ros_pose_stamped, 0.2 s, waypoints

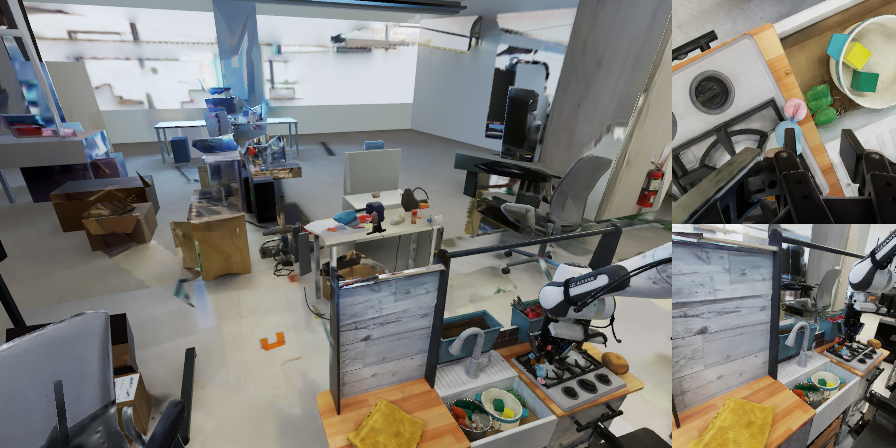R 612 -208 123, -10 12 -99, 37 93 7, 37. Camera 4 646 972, 89 -21 -41, -23 -97 0
pose: {position: {x: 0.6118, y: -0.2075, z: 0.1234}, orientation: {x: -0.183, y: -0.980, z: -0.049, w: 0.062}}
gripper: {position: 0.0374}

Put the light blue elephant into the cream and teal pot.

pose: {position: {x: 0.6300, y: -0.2208, z: 0.1096}, orientation: {x: -0.253, y: -0.962, z: -0.067, w: 0.076}}
